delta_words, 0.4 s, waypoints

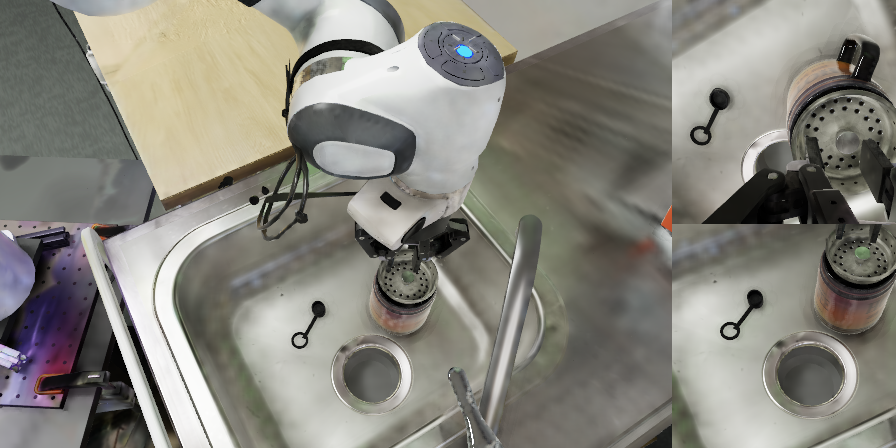R 87 611 327, -3 100 1, 100 3 0, 31. Camera 610, 0 85 53, 100 0 0

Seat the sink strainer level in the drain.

R right 10 down 18 near 3 tipright 2 open 1
